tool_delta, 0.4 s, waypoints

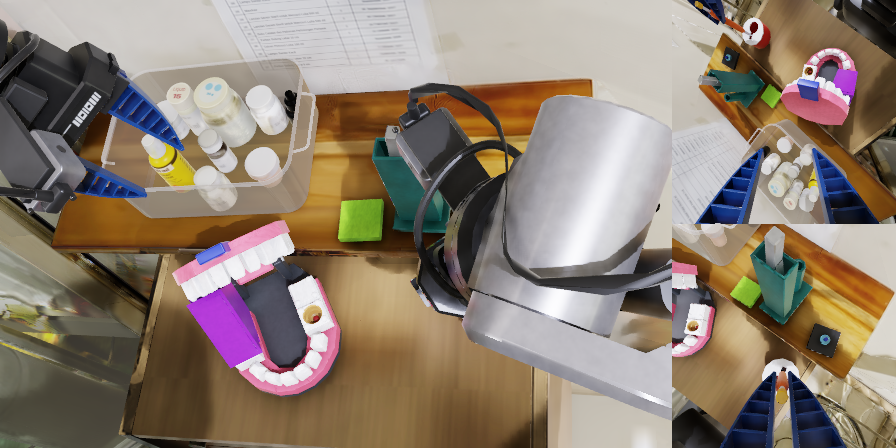R -55 604 280, -24 87 44, 88 0 48, 11. L -313 509 355, 41 91 0, -77 35 -53, 49. Camera 717, -25 85 46, 96 28 0

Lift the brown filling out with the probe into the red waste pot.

R509502488500501500489 L500500500500500500501
